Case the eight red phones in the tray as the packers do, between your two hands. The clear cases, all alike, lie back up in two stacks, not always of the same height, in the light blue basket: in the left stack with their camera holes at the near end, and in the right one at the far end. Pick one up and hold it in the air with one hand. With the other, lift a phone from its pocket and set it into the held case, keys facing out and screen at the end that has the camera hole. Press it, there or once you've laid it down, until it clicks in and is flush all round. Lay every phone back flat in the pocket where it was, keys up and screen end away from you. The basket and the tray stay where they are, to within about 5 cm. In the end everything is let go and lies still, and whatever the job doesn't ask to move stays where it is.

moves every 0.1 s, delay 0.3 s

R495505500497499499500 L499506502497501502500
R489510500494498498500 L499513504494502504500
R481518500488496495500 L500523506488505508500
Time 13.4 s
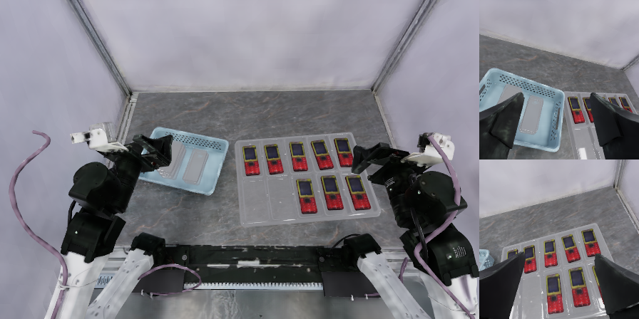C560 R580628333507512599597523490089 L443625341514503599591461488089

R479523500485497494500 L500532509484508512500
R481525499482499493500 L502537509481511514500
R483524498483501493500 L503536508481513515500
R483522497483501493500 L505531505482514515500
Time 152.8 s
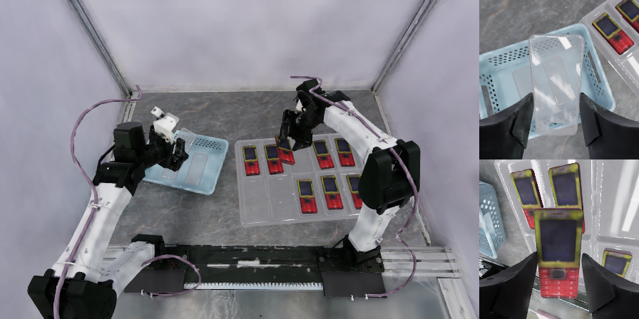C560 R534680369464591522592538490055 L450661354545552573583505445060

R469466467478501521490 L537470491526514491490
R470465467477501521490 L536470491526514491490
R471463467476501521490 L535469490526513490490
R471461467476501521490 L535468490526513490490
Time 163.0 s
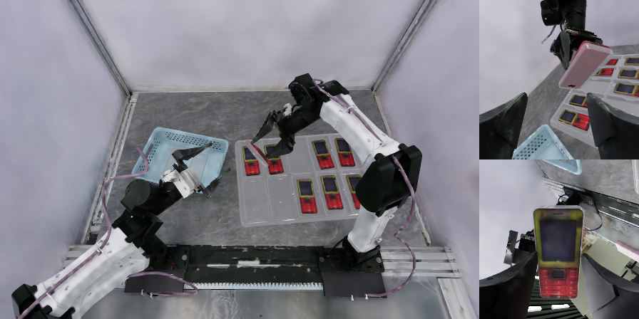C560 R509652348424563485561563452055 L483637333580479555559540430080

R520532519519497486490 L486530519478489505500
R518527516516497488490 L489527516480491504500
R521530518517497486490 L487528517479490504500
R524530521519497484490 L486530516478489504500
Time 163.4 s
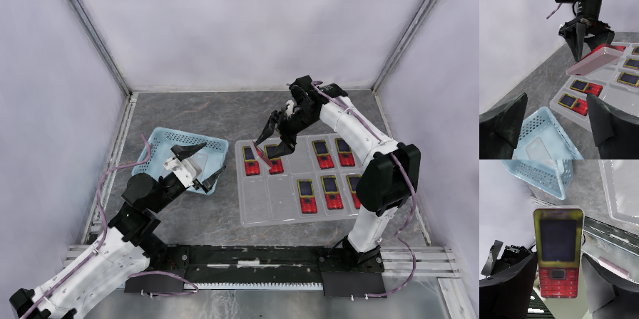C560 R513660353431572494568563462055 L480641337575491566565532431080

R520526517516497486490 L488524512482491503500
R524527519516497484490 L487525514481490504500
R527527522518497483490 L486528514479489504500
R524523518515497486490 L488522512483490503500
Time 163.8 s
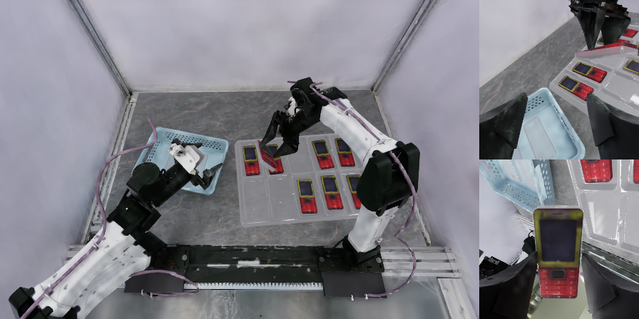C560 R518669358440580503576559472055 L476647343567507574571523433080

R528525520515497484490 L486525514481489503500
R531524523517497482490 L485527513479488503500
R525519519515497484490 L487520511483490502500
R530521520515497482490 L486519512483489502500
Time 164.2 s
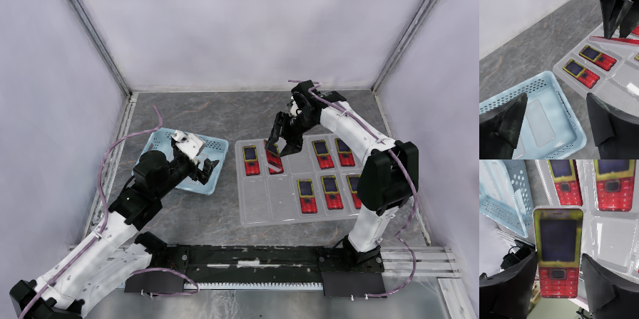C560 R524676363450586512583552481055 L473653347559523578576517437080

R533520523516497480490 L485525512480488503500
R529516519514498484490 L486520510484490502500
R534516520514498481490 L485521512482489502500
R538516522515498478490 L484524511481488503500
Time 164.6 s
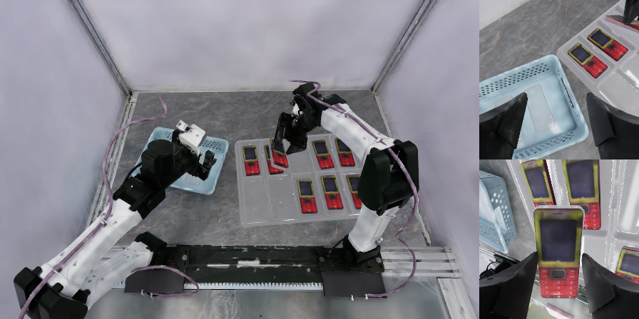C560 R530682368461590521590542489055 L469659351549538578582511443080

R543518524516497475490 L482527515477486504500
R547520525517497474490 L481530516476485504500
R537514520513498479490 L485525508481488503500
R534518519513499481490 L484524506481488503500
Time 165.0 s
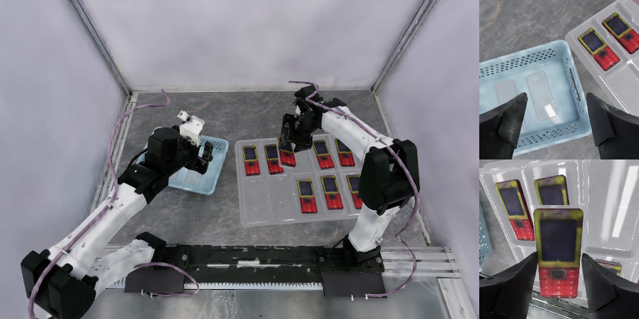C560 R539688373474592530596529495055 L465664356539552576587506451080

R529519519512499483490 L485521505482488503500
R525521516510499485490 L486518507484489502500
R519521512508499488490 L486520506484489502500
R513519512507500492490 L487520503485490502500
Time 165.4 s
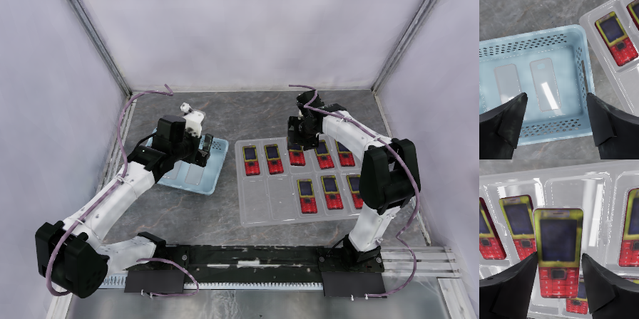C560 R548695377489592539599512499055 L461671361528568568592502460080

R510520509505501494490 L488518503486491502500
R509516507504501494490 L490515502489492501500
R509513507504501495490 L491514500489493501500
R508510506504501495490 L491512500490493500500
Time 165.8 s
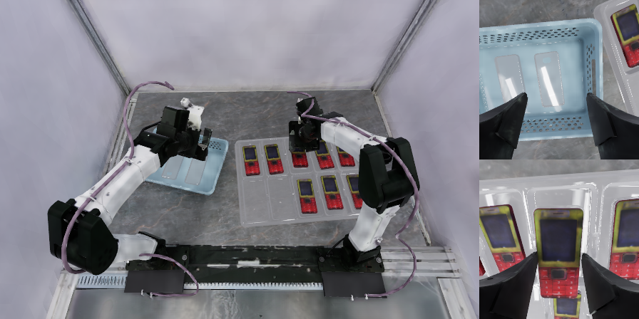C560 R551701379494590543600506501055 L458675364520577561595501468080

R508510505503501495490 L491512501490493500500
R508509504502501495490 L492512500491493500500
R508508503502501495490 L492512499491494501500
R509507502502501495490 L492512500491494501500
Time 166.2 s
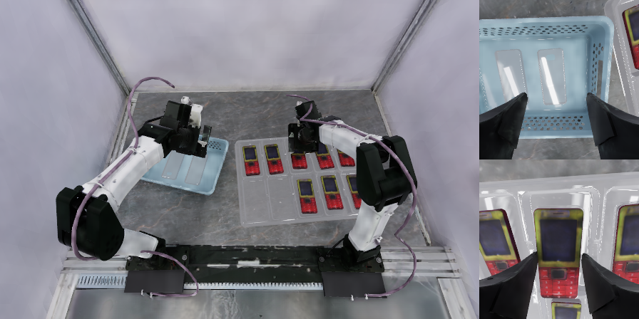C560 R551705380495590544600505501055 L456677366515582556596501473080

R509505501502501495490 L493510499492495500500
R508505501502501495490 L494509498493495500500
R508505502502501495490 L495507495495496500500
R508505502502501495490 L496506496496497499500
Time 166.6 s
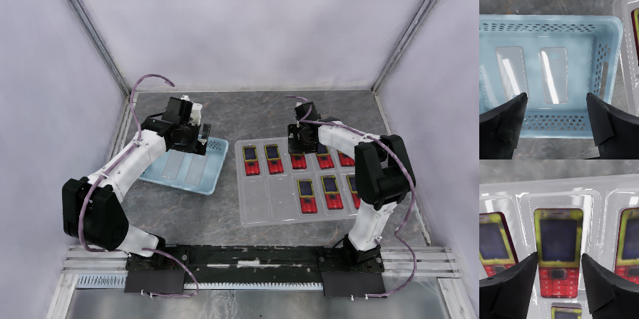C560 R551706380495590544600505501055 L455679367512585552597501476080

R509505502502501495490 L497505496496497499500
R509505501501501495490 L497505496497497499500
R509504501501501495490 L497505497497498499500
R509504501501501495514 L499504498
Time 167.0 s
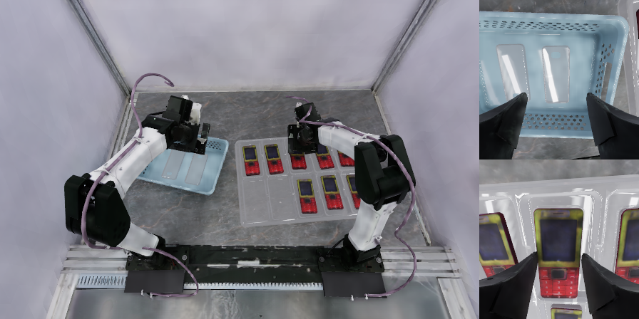C560 R551707380495589545600505501055 L454680367511586550598501478080

R508503501501501495509 L499504498
R507503501501501495508 L500503498
R506503499501501496500
R504503498
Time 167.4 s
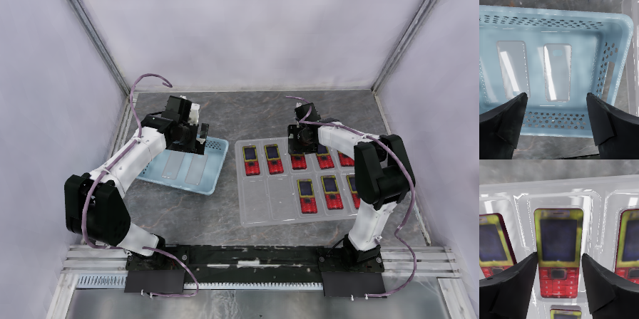C560 R552707381496589545600504501061 L453680367510587549598500480080

R502503498
R502502497
R502502496
R502502496
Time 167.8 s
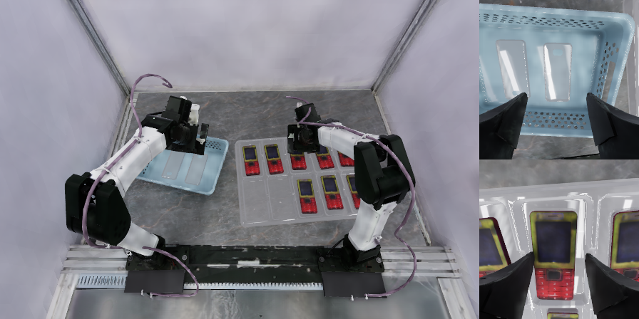C560 R553707382498588547600502501064 L453681367509587548598500481080

R503502496
R503502497
R503502497
R503502497
R503502497
R503501497
R502502497
R502502497
R502501497
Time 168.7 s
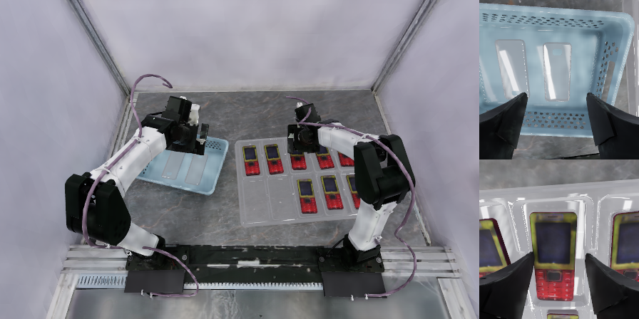C560 R553707382498588547600502501064 L453681367510587548598500480080

R503501497
R502501497
R502493496
R501486494
R498482486501501500500
R494478479503501501500
R488482474505500503464
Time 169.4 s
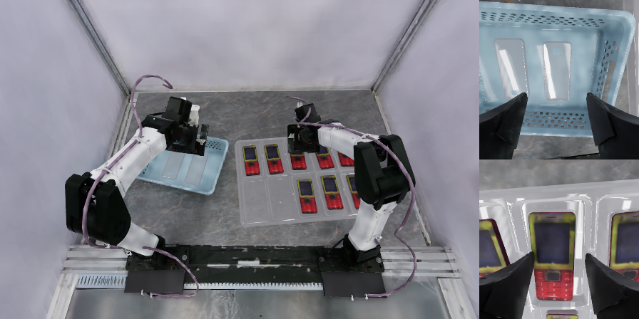C560 R554707382499588547600501500064 L453681366510587548598500480080

R480485475506498505464
R477489488507498507474
R478493501507498509500
R479498510507499510500
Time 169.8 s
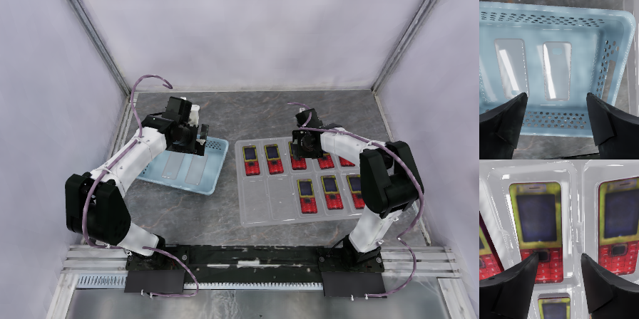C560 R557706372506589545600493499042 L453681366510587548598500480080

R479503512506499510500
R480508509505499509500
R481514508504499509500
R481514507503499509500
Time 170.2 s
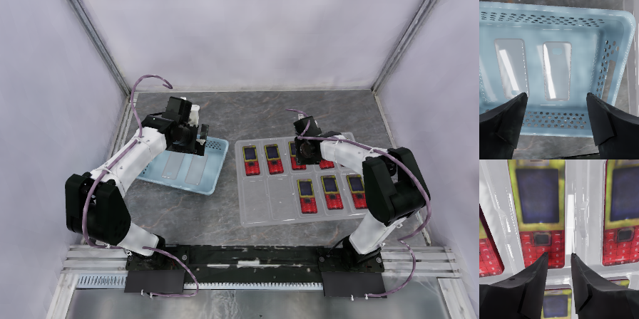C560 R557707368507588546600492500028 L453681366510587548598500480080

R481514507502499509500
R481504507501499509500
R481494506501499509500
R475484508500498509500
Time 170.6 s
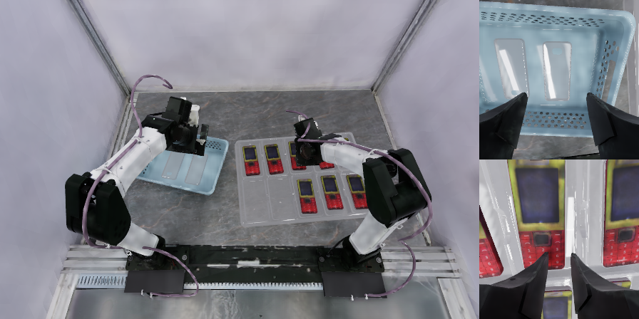C560 R557707368507587548600492500027 L453681366510587548598500480080

R468475510500497509500
R454474516501496509536
R441473525504494510536
R435478529505494510526
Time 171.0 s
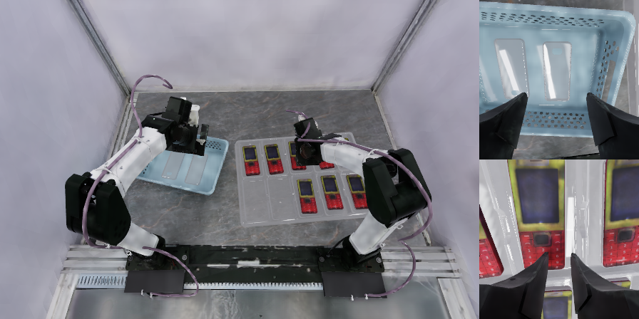C560 R557707368508588547600491500027 L453681366510587548598500480080

R435484528504494510500 L500508501
R436487527504495510500 L500516500
R443488525504496511500 L500519500
R452495521505498511500 L500528501
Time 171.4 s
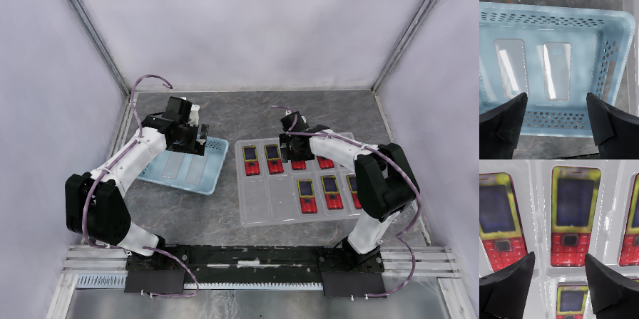C560 R546704371505589545599491507063 L453681366510587548598500480080

R461502518505499511500 L501534504
R468503517505500511500 L501533505
R469501519506500511500 L502534506
R470500519507500512500 L502531509
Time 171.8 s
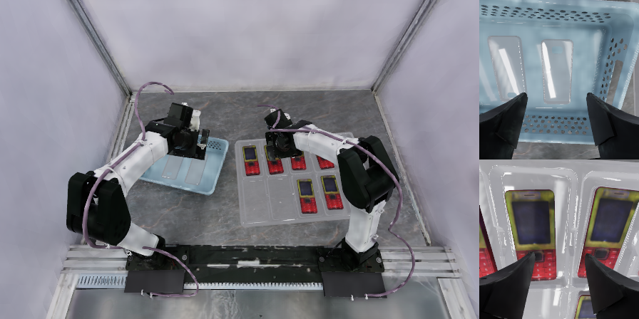C560 R536706374504590544599490511063 L453688365510588547598500480080

R471503518506500512500 L502531508
R471503517506499512500 L502525506
R473504515505499511500 L502521505
R474504513504499511500 L502518505
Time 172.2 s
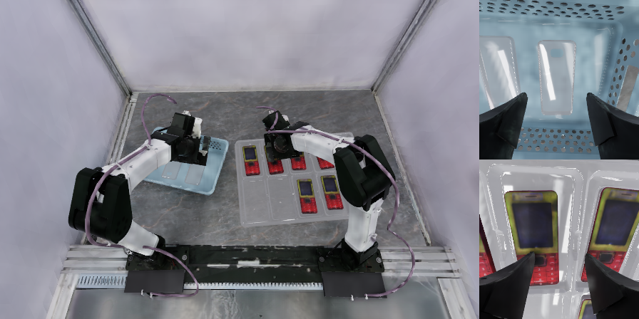C560 R535707374504590544599490511063 L453697365510587548598500481080

R475505511503499510500 L501519504
R475505510503499510500 L501519502
R476505510503499510500 L500518501
R476505510503499510500 L500516501
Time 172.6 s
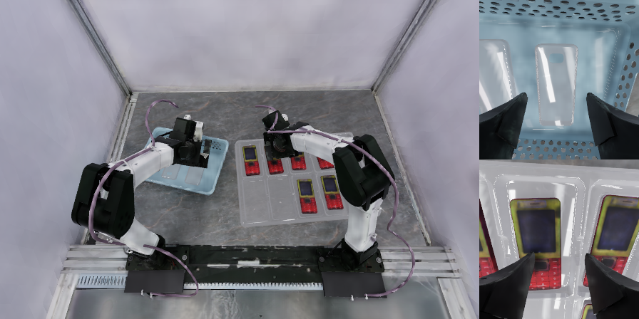C560 R534707376503589546599491511063 L453702366510586549598500481080

R476505509503499510500 L500517501
R477505507502499509500 L500517500
R480505505501499508500 L500515500
R483505502500499507500 L500512499
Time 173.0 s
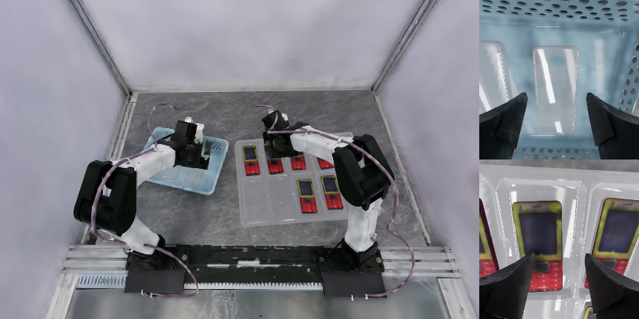C560 R533707377502588548599492510063 L453705366510586550598500481080

R485505501499498506500 L500509500
R485504501499498506500 L500509500
R486504500499498506500 L500509499
R486504500499498506500 L499509498497500501500
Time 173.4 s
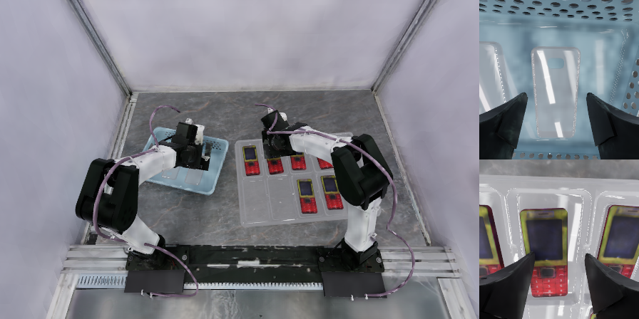C560 R531708378500587550599494509063 L453707367510586550598500481080

R486504500499498506500 L499508498
R486504500499498506500 L500504499
R486504500498498505500
R486504499498498505500
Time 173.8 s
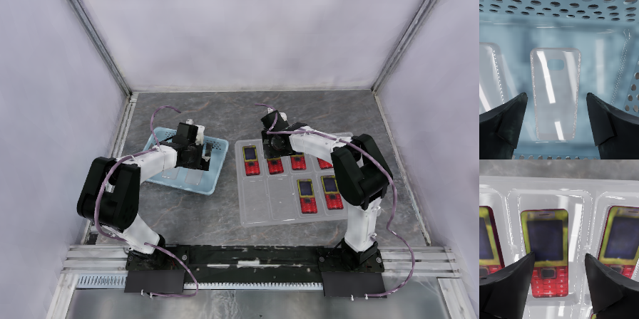C560 R531708378500587550599494509063 L453708366510587549598500481080

R486504499498498505500
R487504499498498505500
R486504499498498505500
R486504499498498505500
R492495500499499503500
R497486501499500501500
R489482500499499504500
R481479499498498508500
R476479500499498510500
R471479502500498513500
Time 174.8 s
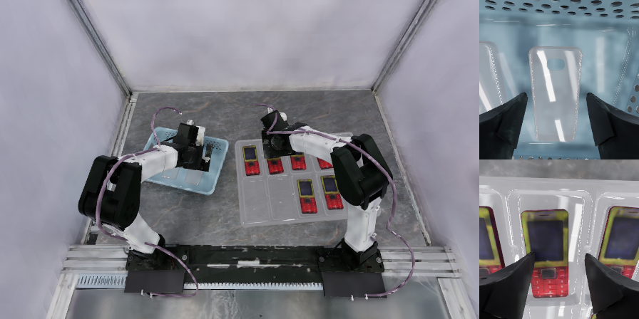C560 R531708378500587549599494509063 L453709366510587548598500481080

R473479505502498512500
R478479507503498511500
R481479508503499509500
R483479509504499509500
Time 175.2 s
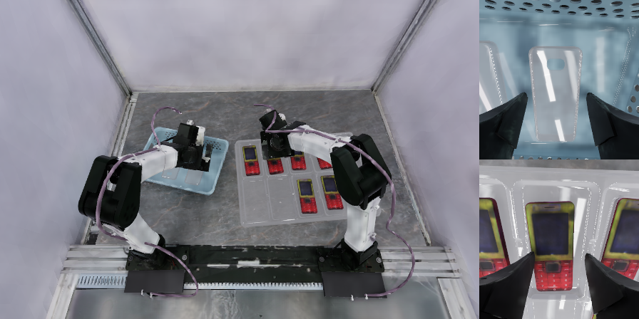C560 R529707376499589546599496510063 L453709366510587548598500481080

R483485509504499508500
R483489510504498508500
R485494510504499507500
R486497510504499507500
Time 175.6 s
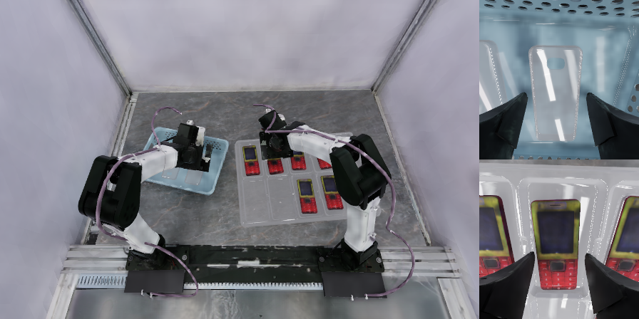C560 R528708375497589545600498510063 L453709366510588547598500481080

R487496509504499506500
R489497507504499506500
R490498506503499505500
R490501505503499505500
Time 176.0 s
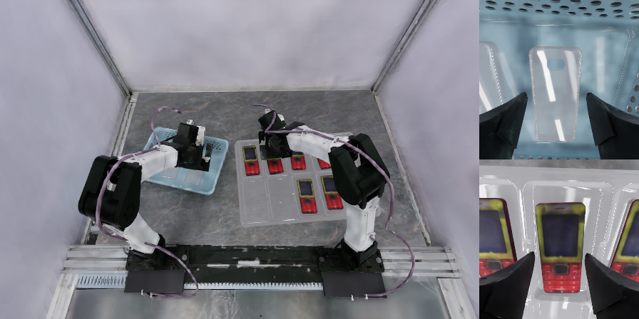C560 R527709376495589545600500510063 L453709366510587548598500481080

R491503504503499505500
R491501504503499505500
R491497503502499505500
R490494505503499505500
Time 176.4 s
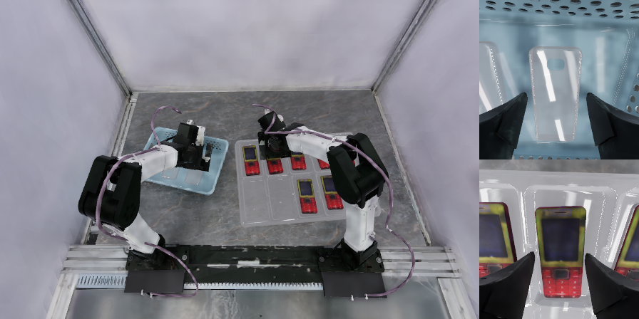C560 R526710377495589546600501510064 L453709366510587548598500481080

R490494505502499505500
R491494505502499505500
R491494504502499504500
R491494504502499504500
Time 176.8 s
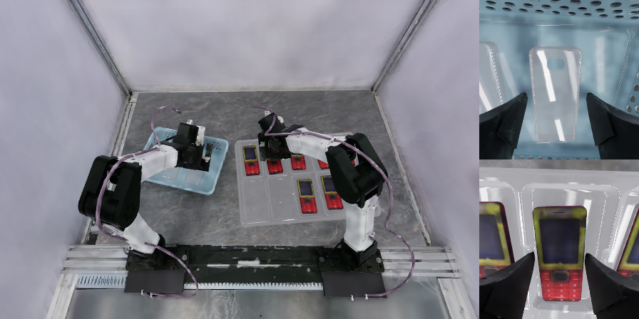C560 R527711377495588546600501510064 L453709366510587548598500481080

R492495503502499504500
R494495503502499503500
R497495502
R499496501
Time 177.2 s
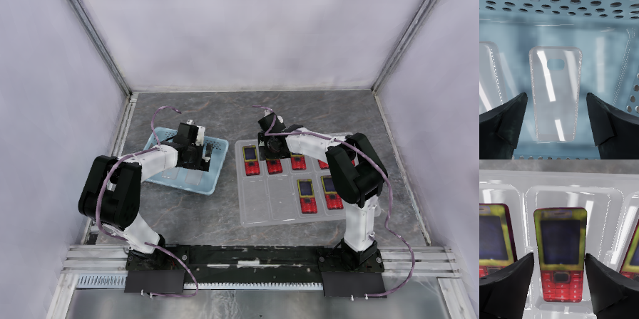C560 R525711377493588547599503510064 L453709366510587548598500481080

R500496501
R500497501
R500497500
R500497500
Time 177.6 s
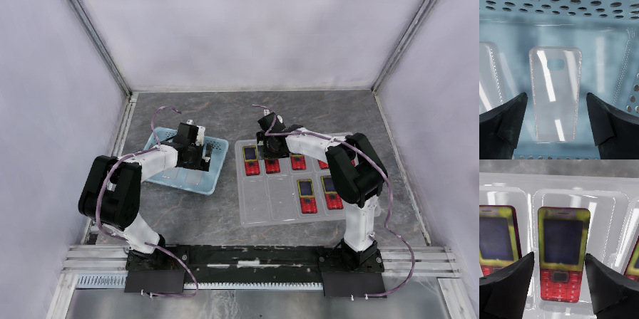C560 R524711378490588547599505511064 L453709366510587548598500481080

R501497500
R501497500
R500497500
R501497500
R501497500
R501497500
R503495500500503497500
R505492501500506494500
R505493501500506494500
R505493502500505495500
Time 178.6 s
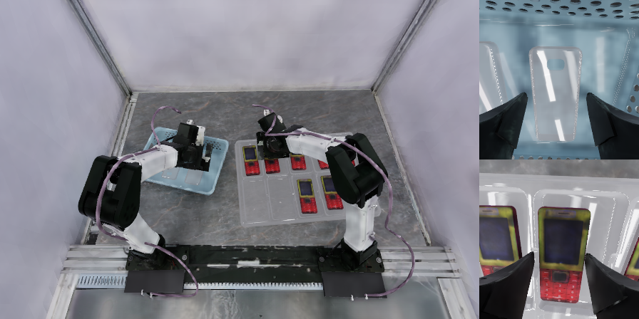C560 R524711378490587548599505511064 L453709366510587548598500481080

R504495503500504497500
R504496503500503497500
R504496504500503497500
R504496504501503498500
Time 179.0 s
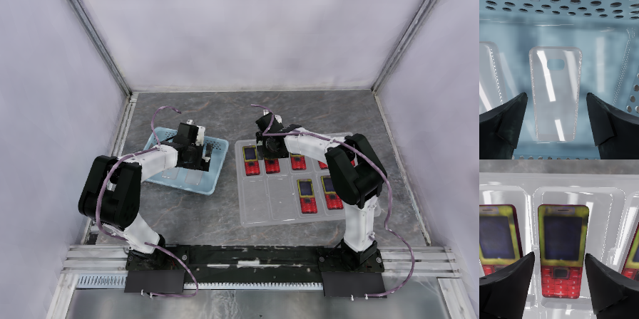C560 R524710377494588548600502509064 L453709366510587548598500481080

R504498504500502498500
R504502501
R503502500
R502503500
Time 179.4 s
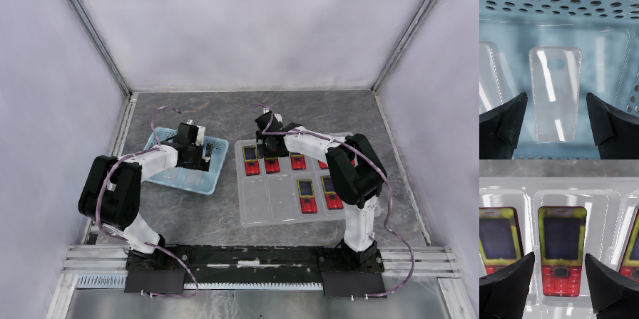C560 R524708378496587549600501507064 L453709366510587548598500481080

R502504500
R502505500
R501504500
R501504500
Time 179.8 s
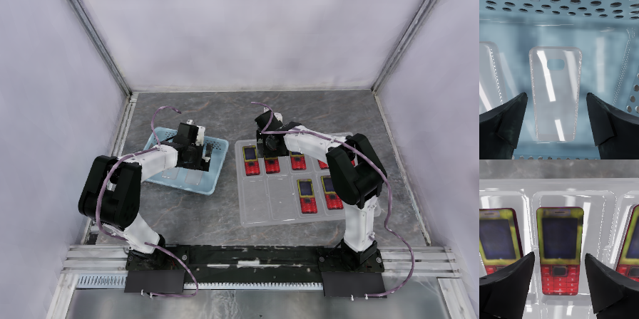C560 R525708378497587549600500506064 L453709366510587548598500481080

R501504500
R501504500
R501504500
R500503500
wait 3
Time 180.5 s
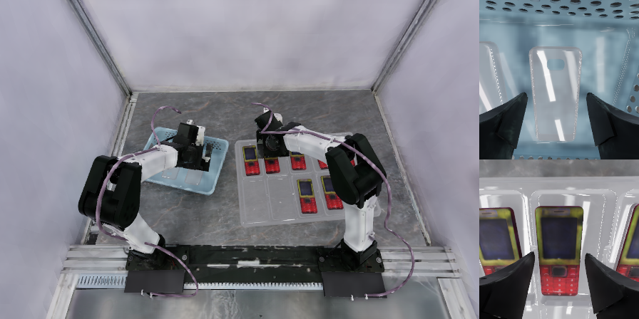C560 R525708378497588548600499506064 L453709366510587548598500481080

hold
R499500500501500500476 L499500500500500500464
R499501500501500500476 L500500500500500500464
R500501501501500500483 L500500500500500500474
R500501501501500501485 L500500500500500500485
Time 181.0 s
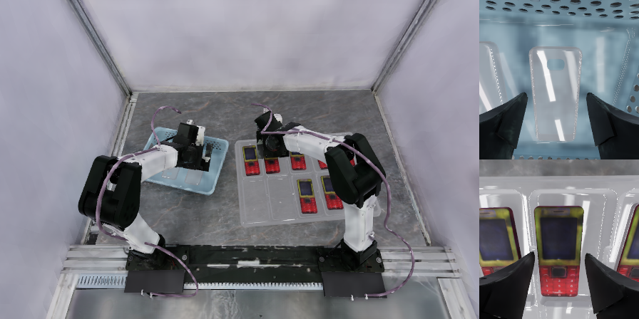C560 R525709378498588548600499506060 L453709366510587548598500481076

R500501501501500501485 L500500500500500500485
R500501501501500501485 L500500500500500500485
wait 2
R499489500 L500484500
R499477500 L500467500
R498461501500501505490 L500445500
R497446503499502509490 L499428498
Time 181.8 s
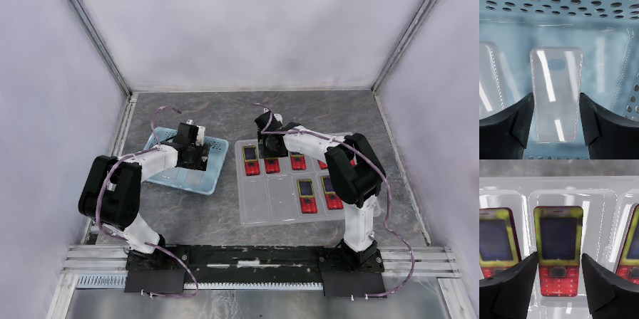C560 R525709378498588548600499506055 L453709366509587548598500481060

R494445505500504514490 L502428494500499497490
R494449504500505518490 L505438489498499494490
R494460501499504519490 L507455483495498493490
R492470499497504521490 L516470480492497486490
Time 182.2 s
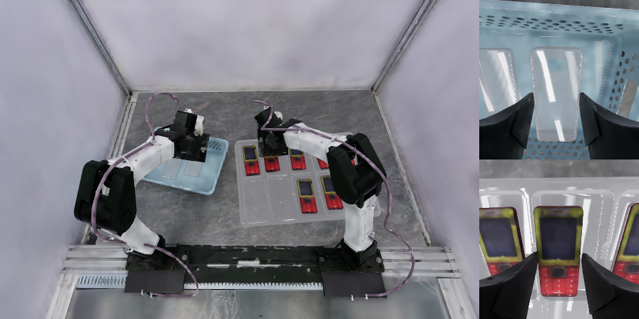C560 R525704378496588547600502505055 L454694370510586550598500481060

R490474500497505523490 L525474480493496480490
R488475501498505526490 L532477483494495474490
R487475503499505528490 L537478486496494471490
R487474503500505529490 L540479490497494469490
